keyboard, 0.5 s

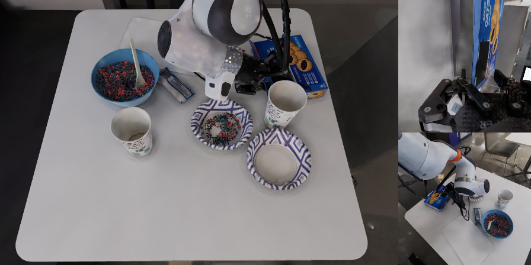R 208 621 466, 81 57 13, 56 -82 9, 60. Camera 669, 0 89 45, 100 0 0

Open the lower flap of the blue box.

> a2 f4 j2
